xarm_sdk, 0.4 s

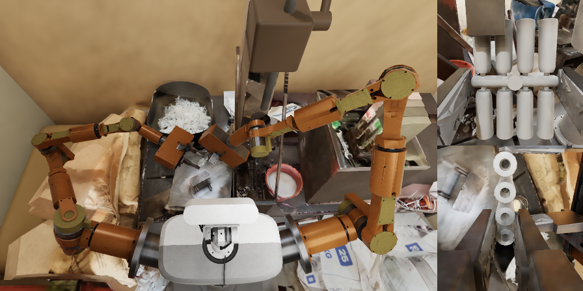R 288 34 459, 11 51 -85, 40 76 51, 8. L 285 66 432, -43 -87 -25, -90 41 12, 44. Camera -152 13 1286, 51 -2 -86, -3 -100 1
right.set_servo_cartesian([288.0, 34.2, 459.3, 148.9, -6.9, 156.5])
right.set_gripper_position(78)
left.set_servo_cartesian([284.9, 66.5, 431.8, 153.2, -74.0, -88.6])
left.set_gripper_position(449)

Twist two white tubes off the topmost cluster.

right.set_servo_cartesian([290.8, 33.9, 459.7, 148.0, 1.2, 169.5])
right.set_gripper_position(0)
left.set_servo_cartesian([285.6, 66.7, 431.4, 151.5, -74.0, -87.0])
left.set_gripper_position(410)
